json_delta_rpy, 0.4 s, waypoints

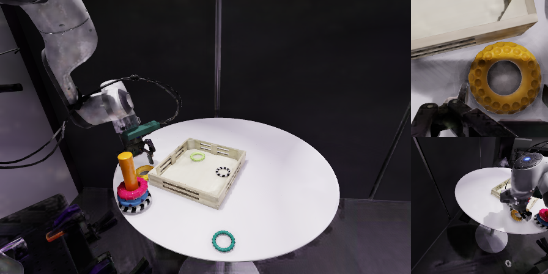R 460 163 22, 2 -33 -94, -99 -11 1, 88. Camera 185 -486 528, 61 63 -48, 72 -69 -1

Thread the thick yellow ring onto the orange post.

{"arm": {"position": {"x": -0.5, "y": 5.8, "z": -17.4}, "rotation": {"roll": 2.9, "pitch": -0.2, "yaw": 0.4}}}
